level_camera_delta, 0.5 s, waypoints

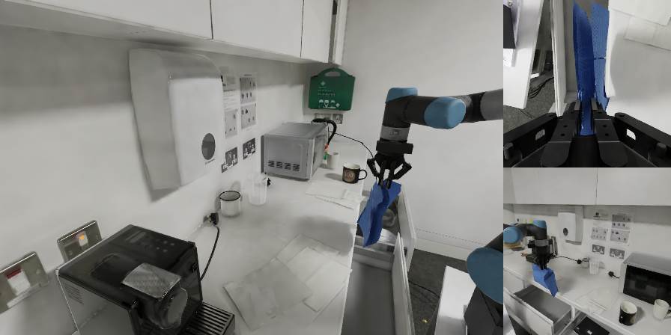R 433 344 735, 0 100 0, -90 0 43, 9. Camera 576, -1 35 94, 100 2 0

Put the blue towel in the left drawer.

R488679485500500500491
